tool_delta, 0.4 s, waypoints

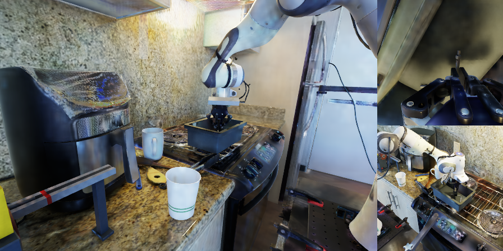R 160 257 897, 1 100 1, -99 1 11, 5. Camera 319, 1 25 97, 100 -3 0

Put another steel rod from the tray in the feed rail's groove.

R611544394499502501495
